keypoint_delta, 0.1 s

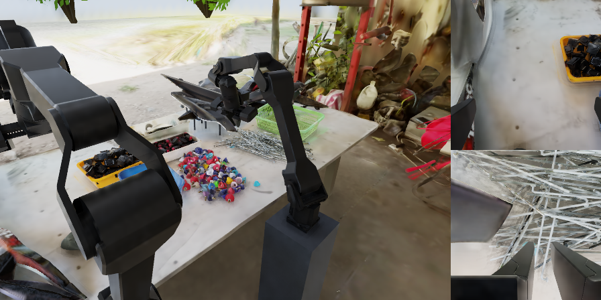R 42 420 964, 20 94 26, 76 2 -65, 12. L -367 237 483, -52 65 55, 73 0 68, 86. Camera 518, 0 48 87, 100 0 0

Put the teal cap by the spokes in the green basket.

R479522488502502494496501500 L500500500
